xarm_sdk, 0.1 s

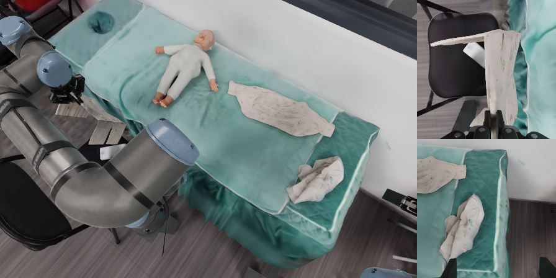R 375 -349 402, 45 1 -89, 3 -100 0, 87. L 201 674 289, 0 0 -100, 99 -16 1, 9. Camera 45 32 1004, 34 21 -92, 52 -86 0
right.set_servo_cartesian([375.0, -348.6, 402.5, 179.7, -26.9, 1.7])
right.set_gripper_position(849)
left.set_servo_cartesian([201.2, 674.5, 289.3, 179.7, 0.1, 80.9])
left.set_gripper_position(85)

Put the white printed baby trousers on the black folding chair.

left.set_servo_cartesian([83.9, 711.4, 270.3, 180.0, 0.4, 83.5])
left.set_gripper_position(5)
